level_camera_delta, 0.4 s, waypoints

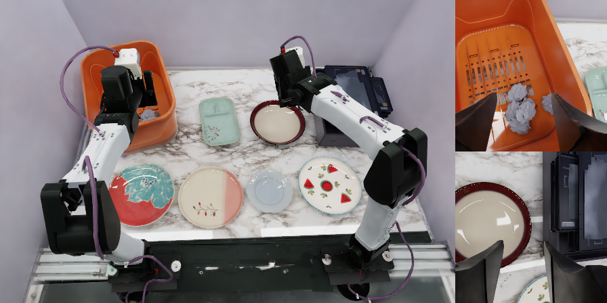R 217 653 569, 26 61 75, 93 -36 -3, 50. L -261 626 567, -6 35 94, 100 -1 6, 65. Camera 851, 0 87 49, 100 0 0

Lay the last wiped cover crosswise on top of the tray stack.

R496493501503500501499 L500500500500500500499
